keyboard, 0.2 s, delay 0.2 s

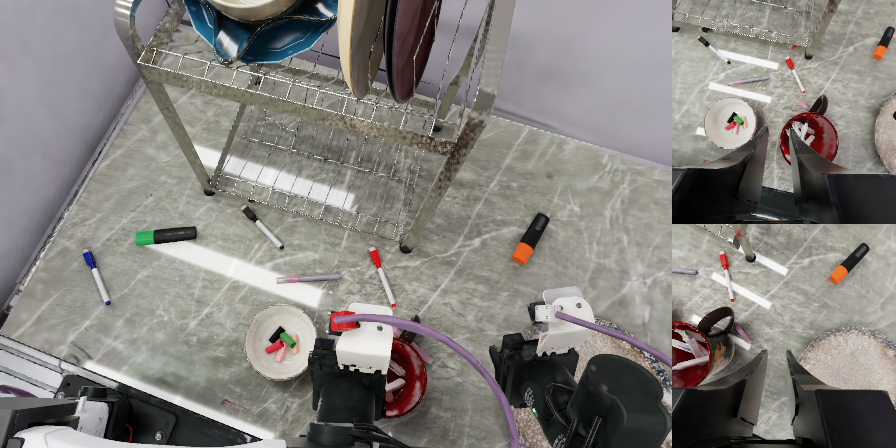R 230 601 43, -10 65 75, 99 -1 15, 26. L 22 563 35, 11 58 81, 99 -4 -11, 28. Camera 760, 0 94 34, 100 0 0

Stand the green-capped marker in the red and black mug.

L> f1
